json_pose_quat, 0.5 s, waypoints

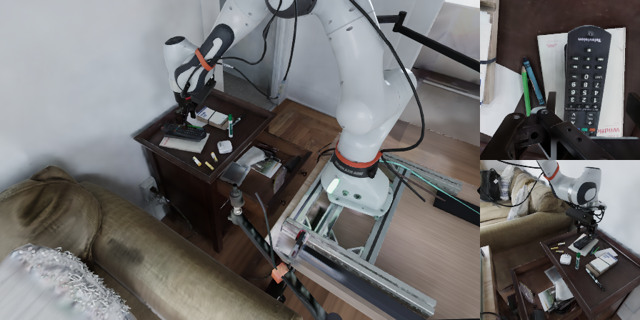R 637 64 346, -2 0 -100, -28 96 0, 73. Camera -69 681 1090, 40 -56 -73, -81 -59 0
{"arm": {"position": [0.637, 0.064, 0.346], "rotation": [0.009, 0.140, -0.990, 0.000], "gripper": 0.073}}

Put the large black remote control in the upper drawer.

{"arm": {"position": [0.653, 0.068, 0.292], "rotation": [-0.004, 0.129, -0.992, -0.001]}}
